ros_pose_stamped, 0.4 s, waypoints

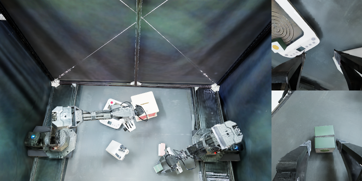R -137 -163 33, -39 74 -55, 89 46 -1, 47. L 103 81 110, 3 20 -98, -82 -56 -14, 53. Camera -222 15 1254, 44 -1 -90, 2 -100 2
right_pose: {position: {x: -0.1371, y: -0.1628, z: 0.0329}, orientation: {x: -0.459, y: -0.752, z: -0.244, w: 0.406}}
right_gripper: {position: 0.0470}
left_pose: {position: {x: 0.1030, y: 0.0809, z: 0.1098}, orientation: {x: -0.883, y: 0.458, z: 0.034, w: 0.097}}
left_gripper: {position: 0.0530}

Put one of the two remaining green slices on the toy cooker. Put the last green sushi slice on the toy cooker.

right_pose: {position: {x: -0.1351, y: -0.1639, z: 0.0337}, orientation: {x: -0.457, y: -0.753, z: -0.247, w: 0.405}}
right_gripper: {position: 0.0482}
left_pose: {position: {x: -0.0276, y: -0.0398, z: 0.1221}, orientation: {x: -0.835, y: 0.519, z: -0.182, w: -0.001}}
left_gripper: {position: 0.0540}
